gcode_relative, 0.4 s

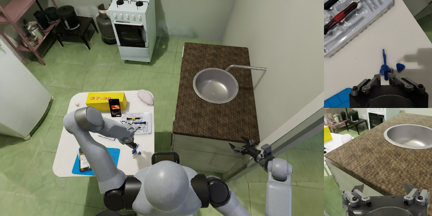R 294 -435 242, 74 34 -58, 41 -91 -1, 90. L 338 216 48, 0 -1 -100, -57 -82 1, 17. Camera -110 8 1317, 52 -1 -85, -4 -100 -2

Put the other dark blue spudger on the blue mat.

T2 G91 G1 X-3.1 Y-3.8 Z-0.5 A-0.2 B0.2 C3.2 S17.4
